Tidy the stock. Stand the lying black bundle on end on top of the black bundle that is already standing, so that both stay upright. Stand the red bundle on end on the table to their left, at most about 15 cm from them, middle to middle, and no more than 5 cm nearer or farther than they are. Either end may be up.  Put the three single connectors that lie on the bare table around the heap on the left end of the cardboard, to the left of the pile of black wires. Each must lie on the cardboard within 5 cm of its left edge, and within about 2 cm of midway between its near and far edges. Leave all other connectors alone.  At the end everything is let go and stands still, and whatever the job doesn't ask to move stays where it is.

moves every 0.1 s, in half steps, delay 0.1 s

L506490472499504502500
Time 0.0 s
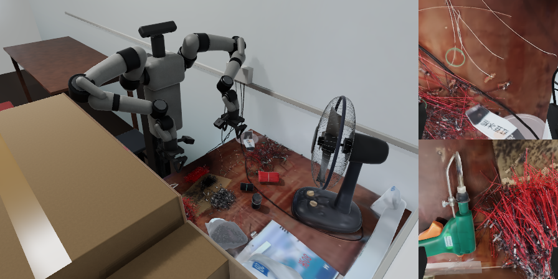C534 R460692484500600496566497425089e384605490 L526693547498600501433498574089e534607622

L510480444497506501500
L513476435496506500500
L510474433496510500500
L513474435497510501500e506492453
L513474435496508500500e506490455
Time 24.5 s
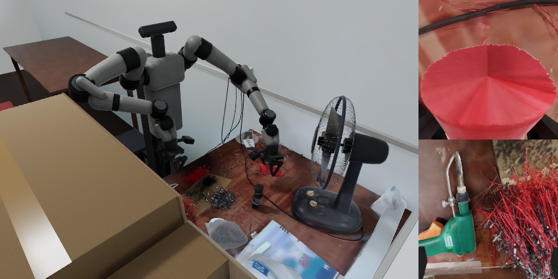C534 R460692484500600496566497425089e384605490 L569717501496595468464529589056e536632591

L502500490481476527490
L502498488480476527490
L500498487480478527490
L499500487480478527490
L501500485480476527490
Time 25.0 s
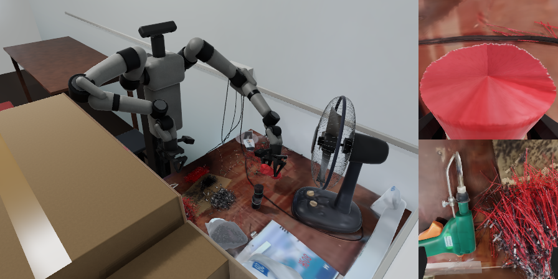C534 R460692484500600496566497425089e384605490 L569716497483585450440531573056e536638593

L497500484479478528490
L495500483479478528490
L494500481479478528490
L492502480479478528490
L494500481480478527490
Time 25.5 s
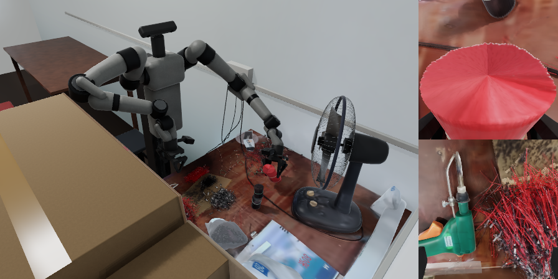C534 R460692484500600496566497425089e384605490 L570716494476569432420526554056e534645594

L494502481480478527490
L496500482477478528490
L496500482477478528490
L494504481479478528490
L494506481479478528490
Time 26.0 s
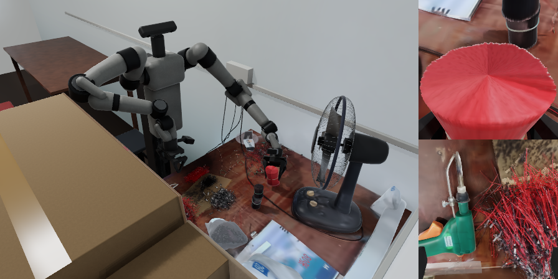C534 R460692484500600496566497425089e384605490 L569717491478550416406513533056e530652594

L494508483482484521490
L493510489489490513490
L497506490492492510490
L501500492491492507490
L499502491491494507490
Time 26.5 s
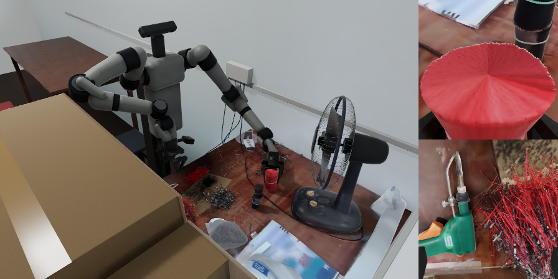C534 R460692484500600496566497425089e384605490 L569721489481540410402503522056e527658593

L499502491493494508490
L497502490493496508490
L496498492494498504490
L496496494
L496494494
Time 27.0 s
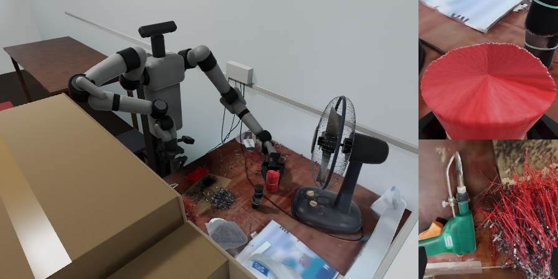C534 R460692484500600496566497425089e384605490 L569722489484536408401500517056e525660591

L498492493
L498492493
L498494495
hold
hold
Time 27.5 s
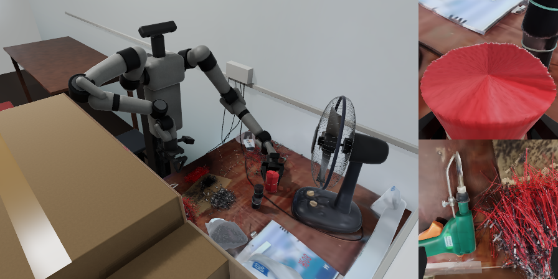C534 R460692484500600496566497425089e384605490 L569722488483535408402500518056e525660590

hold
L499506502
L500508500
L500512500
L499506497
L497506497
L499508497
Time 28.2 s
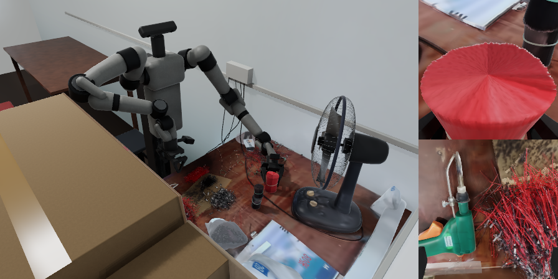C534 R460692484500600496566497425089e384605490 L569723488484534407401499517056e524661589

L499510497
L497508497
L496510499
L496512500
L500500500500500500490
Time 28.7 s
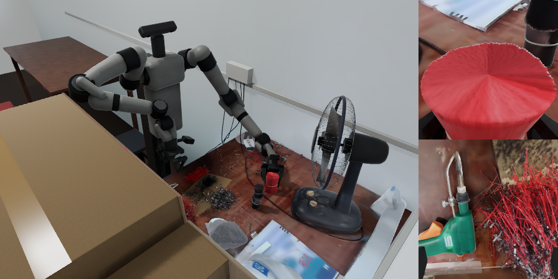C534 R460692484500600496566497425089e384605490 L569724488484533407401500517056e523661587

L500500500
hold
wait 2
L499504502500500500522
L500502500500500500522
L502500501500500500520
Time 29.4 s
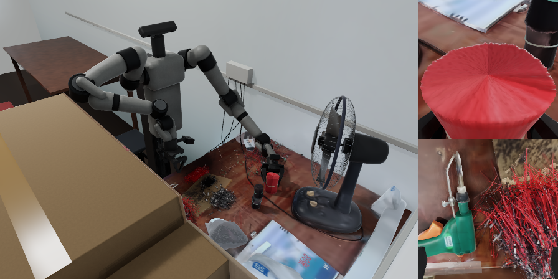C534 R460692484500600496566497425089e384605490 L570724488484532407401500517073e524661587

hold
L497504501
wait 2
L505478538
L512454577
L521440589506508496500
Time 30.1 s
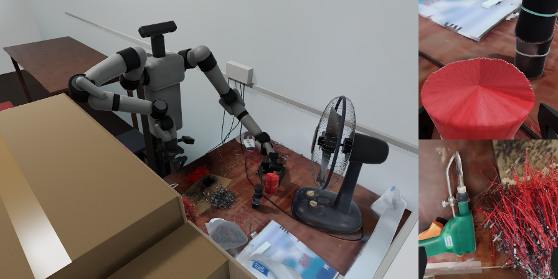C534 R460692484500600496566497425089e384605490 L567716490480528406402501521076e526659592

L520450580513518494500
L491450531512532496500
L476444491508538496500
L479438477507536494500
L479446477508536495500
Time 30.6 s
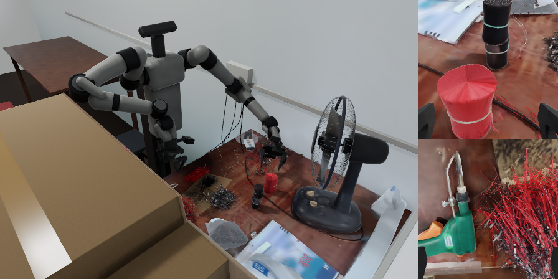C534 R460692484500600496566497425089e384605490 L566705499460538417410502544076e532650603

L473452480510536495500
L474450478508536495500
L470452476510536491500
L468460476512534490500
L464474476518528485495
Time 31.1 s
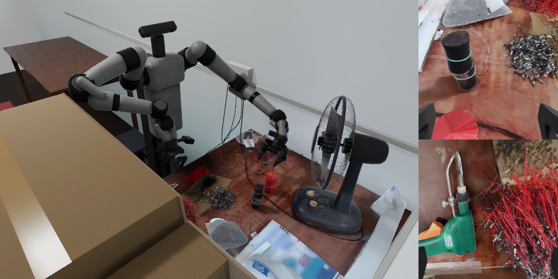C534 R460692484500600496566497425089e384605490 L559694495439549437429501570076e535643595

L459490478523524483495
L455512483525516477491
L455522483526508475495
L461536490525500473491
L470546493526494471494
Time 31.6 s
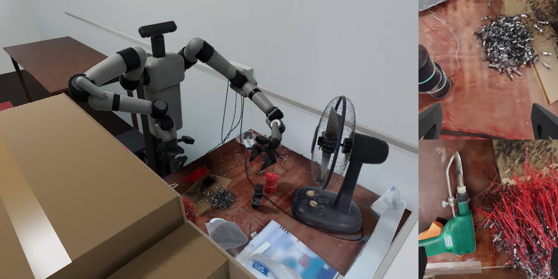C534 R460692484500600496566497425089e384605490 L547699491443571459438496578063e536636589

L471552498524490470490
L470552495524490470494
L466550494524492470490
L464546489524492470494
L458544487521494472490
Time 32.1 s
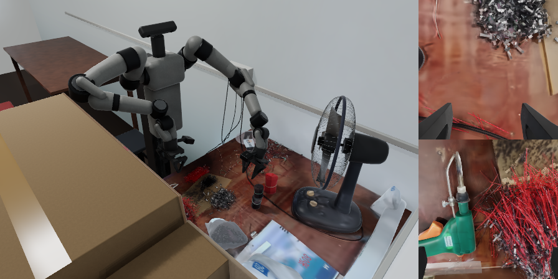C534 R460692484500600496566497425089e384605490 L539715492467591475430494571047e534635584

L458546487521494472494
L462544488520494473490
L468536488516494478494
L478528490513496481500
L491516495509498488500
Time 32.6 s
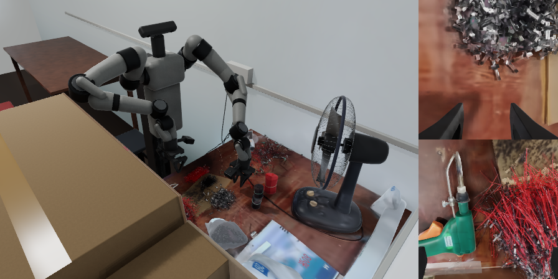C534 R460692484500600496566497425089e384605490 L530725490487599491426496567034e528637573

L491514497506498489494
L494514498506496489494
L490516498508498490500
L489514496507498492500
L490512498505498493500
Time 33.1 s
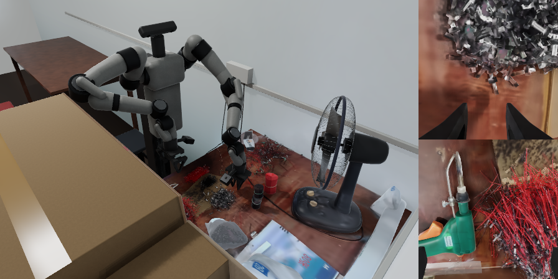C534 R460692484500600496566497425089e384605490 L528729489494600496425498566028e525639567

L494510500504498495500
L495510502504498495500
L497512503505498493500
L493512502505498493500
L493510502
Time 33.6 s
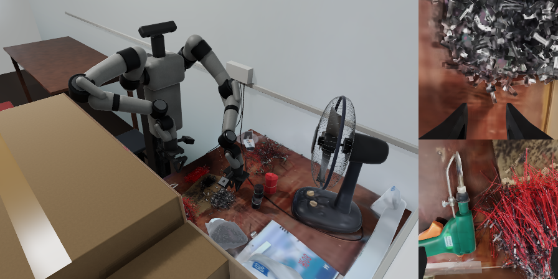C534 R460692484500600496566497425089e384605490 L527730489499600500423499564028e522639564

L495506502
L501504503
L503504503
L503504503
L501504503
L501504503
L501502503
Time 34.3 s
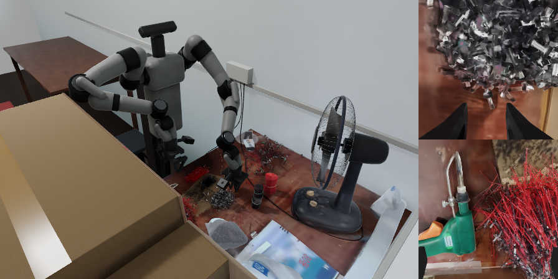C534 R460692484500600496566497425089e384605490 L527731489499600500423499564028e521640563

hold
hold
L499504502500498500500
L497508503500494500500
L496510505500490500500
L495508502499490502500
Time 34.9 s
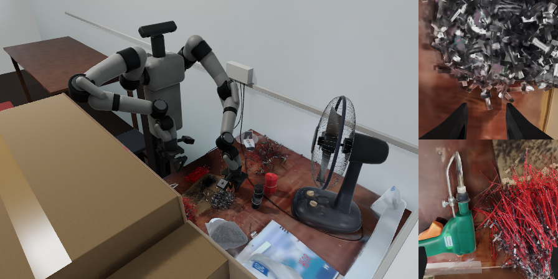C534 R460692484500600496566497425089e384605490 L527732490501600501421500562028e521641563

L496506500499492502500
L494508500499492502500
L494508500499494502500
L494506498
L497506497
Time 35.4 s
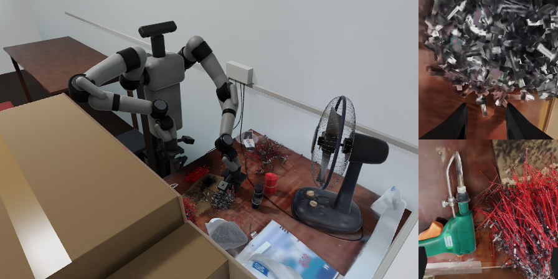C534 R460692484500600496566497425089e384605490 L526734490501600500419501558028e520643563

L500500500500500500500
L500500500
L498498499
L498496499
L498494499
L498496499
L498496499
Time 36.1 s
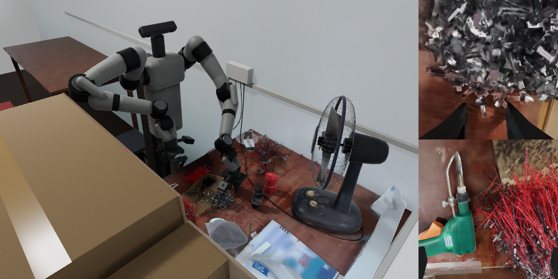C534 R460692484500600496566497425089e384605490 L526734490501600501418501558028e520643563

hold
hold
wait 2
R526502486500486500489 L499502502500500500471
R552506470502472501489 L497502501499500502471
R543504475500478500494 L498500499500500500486
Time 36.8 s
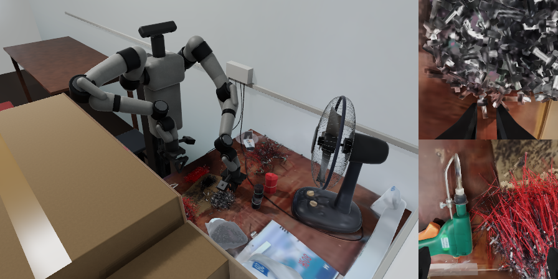C534 R464694482500600497573499431077e386606489 L526734490501600500419500558005e520643563

R545500476500478500489 L501500498500500500496
R557500472502470501488
R546498472500478500494e531502490
R544500478500478500489e531502490 L493474512
R555500473501470498489 L485446522
